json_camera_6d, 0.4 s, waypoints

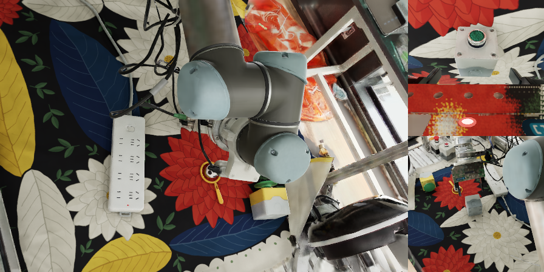R 5 -61 826, -30 -27 91, -92 -16 -35, 101. Camera 760, 39 -39 -83
{"arm": {"position": [0.005, -0.061, 0.826], "rotation": [-0.240, 0.950, 0.200, -0.923, -0.159, -0.351], "gripper": 0.101}}

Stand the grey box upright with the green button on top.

{"arm": {"position": [0.003, -0.064, 0.827], "rotation": [-0.265, 0.943, 0.203, -0.920, -0.184, -0.345], "gripper": 0.102}}
